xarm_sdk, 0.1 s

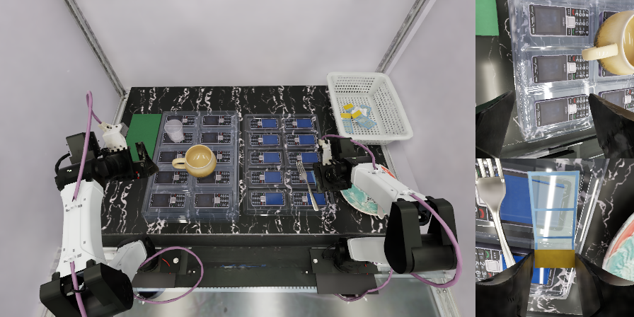R 239 -285 36, 33 6 -94, 15 -99 0, 44. L 242 316 180, 65 -27 -71, -4 -95 32, 84. Camera -122 9 856, 51 2 -86, 1 -100 -2
right.set_servo_cartesian([238.7, -285.3, 35.9, -179.8, -19.5, 8.7])
right.set_gripper_position(448)
left.set_servo_cartesian([242.2, 315.9, 180.1, 155.9, -38.9, 13.3])
left.set_gripper_position(850)

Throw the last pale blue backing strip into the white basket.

right.set_gripper_position(369)
left.set_servo_cartesian([242.3, 316.0, 180.3, 155.9, -39.0, 13.3])
